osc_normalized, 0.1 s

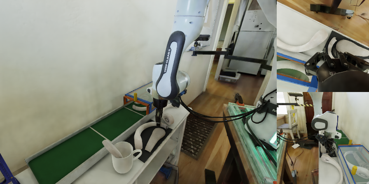R 437 -66 31, -1 -1 -100, -12 99 -1, 38. Camera 318 571 514, 33 -85 -42, -93 -36 0

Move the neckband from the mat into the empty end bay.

[-0.005, 0.002, 0.004, 0.000, 0.000, 0.000, 0.13]
